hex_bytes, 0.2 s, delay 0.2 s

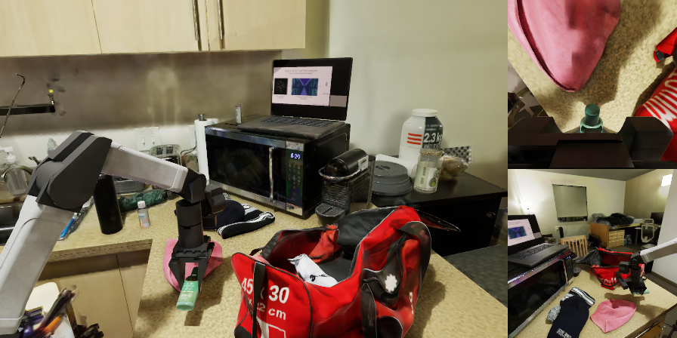R -165 493 578, 0 100 -10, 100 0 -4, 36. Camera 561, -1 34 94, 100 4 0

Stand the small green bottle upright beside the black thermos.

92C7A77DD80491A7FCFFF
